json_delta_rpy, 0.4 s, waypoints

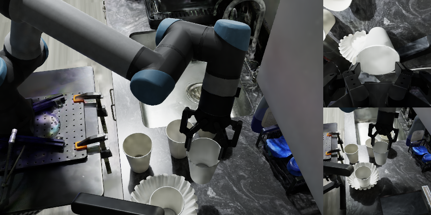R 556 -402 221, -24 -40 -89, 86 -50 0, 68. Camera 369 -813 902, 13 63 -77, 98 -20 0

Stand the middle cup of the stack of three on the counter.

{"arm": {"position": {"x": 87.8, "y": 72.2, "z": -96.0}, "rotation": {"roll": -0.1, "pitch": -0.3, "yaw": -0.1}, "grip": 0.81}}
